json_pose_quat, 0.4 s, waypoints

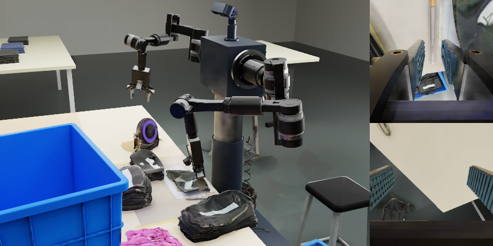R 318 -471 185, -3 -38 -93, 87 -46 17, 84. L 286 356 69, -16 3 -99, -19 -98 0, 21. Camera 851 1742 872, -32 -88 -34, -94 34 0
{"right": {"position": [0.318, -0.471, 0.185], "rotation": [0.160, 0.849, 0.492, -0.108], "gripper": 0.084}, "left": {"position": [0.286, 0.356, 0.069], "rotation": [0.009, -0.992, 0.095, 0.079], "gripper": 0.021}}

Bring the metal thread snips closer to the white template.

{"right": {"position": [0.250, -0.420, 0.057], "rotation": [0.134, 0.764, 0.608, -0.170]}, "left": {"gripper": 0.022}}
